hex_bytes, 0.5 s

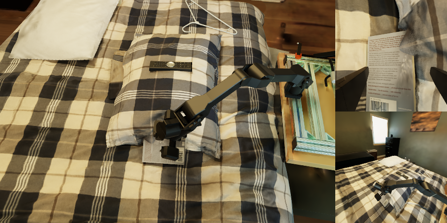R -16 940 557, -46 87 18, 7 -16 98, 82. Camera 1084, 0 80 60, 100 0 0

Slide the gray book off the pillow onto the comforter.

7D37CA84F800800800000
